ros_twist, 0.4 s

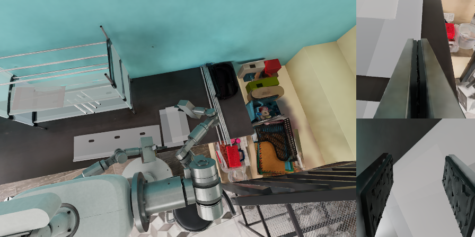R 495 -397 30, 45 56 -69, -44 -54 -72, 35. L 229 -254 18, 0 -87 -49, -100 -3 6, 0. Camera 70 -319 1260, 27 -5 -96, -20 -98 0

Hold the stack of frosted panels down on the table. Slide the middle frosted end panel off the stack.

right_twist: {linear: {x: -0.010, y: -0.010, z: -0.001}, angular: {x: 0.00, y: 0.00, z: 0.00}}
right_gripper: {position: 0.036}
left_twist: {linear: {x: 0.000, y: 0.000, z: 0.000}, angular: {x: 0.00, y: 0.00, z: 0.00}}
left_gripper: {position: 0.000}
